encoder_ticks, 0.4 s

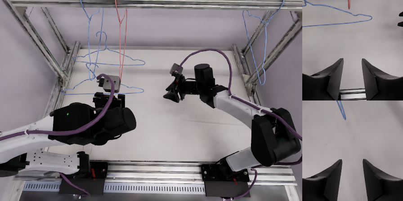R joints 23 88 52 2 -45 -21, 324 -51 159, 27 88 -39, 94 -32 -7, 40. L joints -78 64 78 -77 -57 -58, 168 141 304, 87 -5 -50, -7 -100 -2, 35. Camera -115 14 853, 49 1 -87, 2 -100 0
2311,3045,2643,2069,1539,1804,40,1163,2778,2939,1168,1404,1387,35

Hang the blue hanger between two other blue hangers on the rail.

2355,3194,2791,2039,1444,1729,41,1163,2778,2939,1168,1404,1387,36
